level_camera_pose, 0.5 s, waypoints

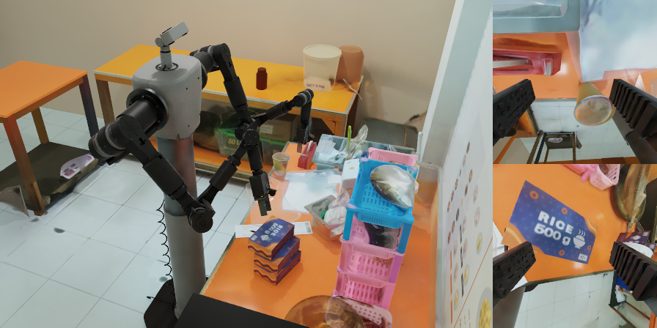R 74 1111 1312, 21 83 -51, -23 -47 -85, 80. L 278 1202 1916, -4 100 -2, -35 -3 -94, 80. Camera 1359, 0 56 83, 100 0 0
R519778578521583449477453415080 L570800729496600498465497406080

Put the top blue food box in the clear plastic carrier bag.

R513792588544551426500418443080
